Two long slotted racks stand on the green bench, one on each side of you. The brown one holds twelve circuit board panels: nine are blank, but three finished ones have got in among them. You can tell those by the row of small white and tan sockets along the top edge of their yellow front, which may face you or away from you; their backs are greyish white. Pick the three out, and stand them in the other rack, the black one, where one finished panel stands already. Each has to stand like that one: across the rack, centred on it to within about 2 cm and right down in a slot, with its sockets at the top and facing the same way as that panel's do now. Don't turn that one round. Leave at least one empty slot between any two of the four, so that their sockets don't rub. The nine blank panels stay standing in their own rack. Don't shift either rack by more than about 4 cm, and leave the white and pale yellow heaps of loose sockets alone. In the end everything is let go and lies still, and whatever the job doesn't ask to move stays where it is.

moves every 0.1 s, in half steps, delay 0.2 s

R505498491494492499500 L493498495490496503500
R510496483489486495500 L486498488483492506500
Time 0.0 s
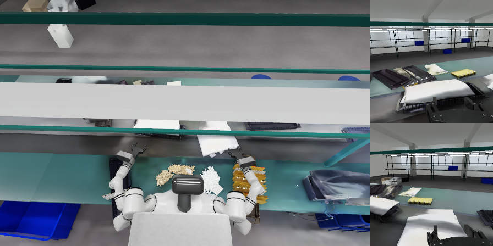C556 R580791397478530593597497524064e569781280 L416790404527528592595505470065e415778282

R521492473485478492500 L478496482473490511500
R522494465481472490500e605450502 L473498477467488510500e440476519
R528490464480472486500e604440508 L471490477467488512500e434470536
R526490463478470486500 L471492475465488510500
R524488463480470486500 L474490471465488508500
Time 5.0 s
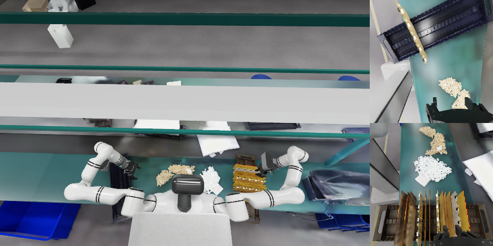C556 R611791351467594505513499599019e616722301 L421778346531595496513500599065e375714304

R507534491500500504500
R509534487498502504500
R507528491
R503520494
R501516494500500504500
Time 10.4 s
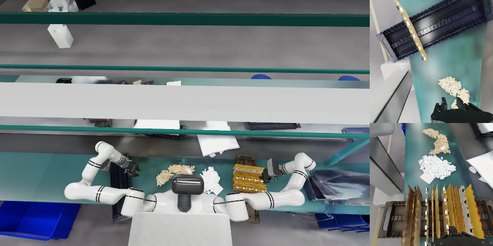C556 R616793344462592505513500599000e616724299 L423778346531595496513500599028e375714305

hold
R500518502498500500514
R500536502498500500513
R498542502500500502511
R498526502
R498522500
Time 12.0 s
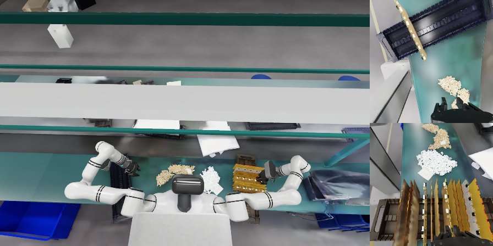C556 R616805345461592505513500599013e615729300 L423778346531595496514500599028e375714305

hold
R500512500
R500520500
R500514500
R500512500
R500514502
R500512500
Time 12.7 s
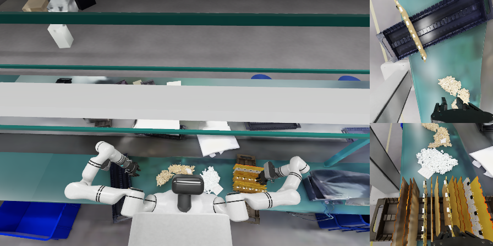C556 R616808345461592505513500599013e615731300 L423778346531595496514500599028e375714305

R498512502
R498514502
R500508500
R500508500
R500512500
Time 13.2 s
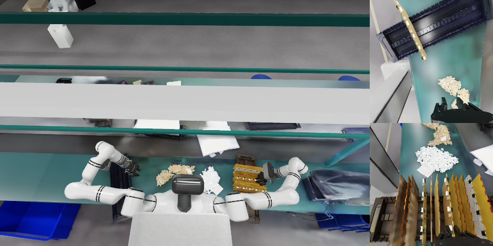C556 R616811345461592505513500599013e614732301 L423778346531595496514500599028e375714305

R498510500
R500506500500500500487
R500506500498500500487
R500504500500500500495
R500504500500500498495
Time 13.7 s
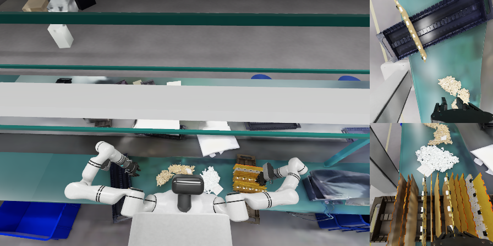C556 R616812345461592505513500599006e614733301 L423778346531595496514500599028e375714305

R500504500500500498495
hold
hold
hold
hold
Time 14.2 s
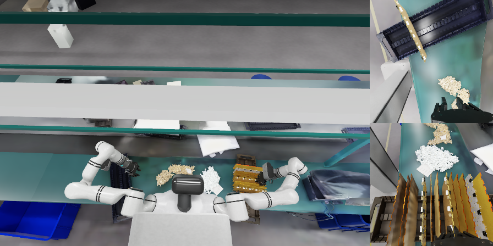C556 R616812346462592505514500599006e614733301 L423778346531595496514500599028e375714306

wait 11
R500488498 L512498503
R500472498 L525494505
R500452500 L531490508502504500500
R502442500 L533490510
R502432500 L529492509
R502424502 L525494507500504500500
R500422502 L523494505
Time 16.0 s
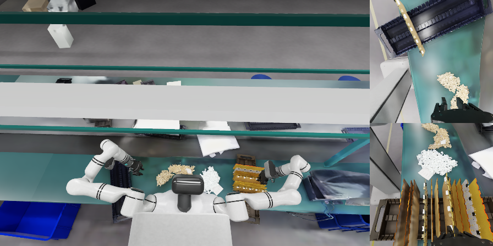C556 R616803345462592505514501599006e615728300 L429776348531595495514500599028e376713310

R500450502 L517494504
R496450502 L517496504
R488436501 L521496504
R486422504 L525496505500504498500
R492454501 L517498504
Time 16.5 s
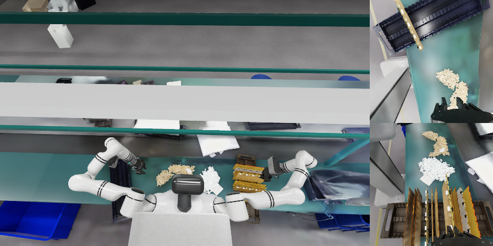C556 R615788345462592505514501599006e616721300 L433775349530595495515501599028e378712314

R468480504 L515496504
R440492503 L519496504
R430492500e501486462 L523494505
R457496497500500500495e501482474 L517496504
R458496499 L517496504502504500500
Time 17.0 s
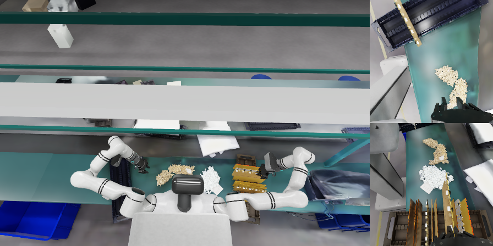C556 R605779346462592505514500599006e616717297 L438774350530595494516501599028e379711318

R442500501 L521496504
R428498502 L523496505
R454498499 L515498504
R454498501502500502495 L517496504
R440498501 L521496504500502498500
